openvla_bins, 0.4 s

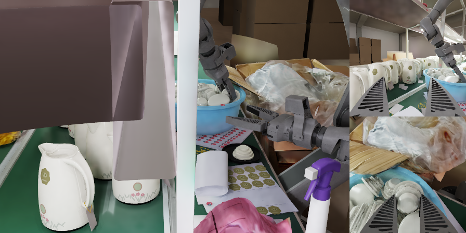R 212 -92 1727, 39 60 70, 55 46 -69, 57. L 195 -8 1305, -77 -24 59, 63 -29 72, 107. Camera 714, 0 -93 -38

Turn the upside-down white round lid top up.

133 113 129 128 128 128 64 128 128 128 128 128 128 230
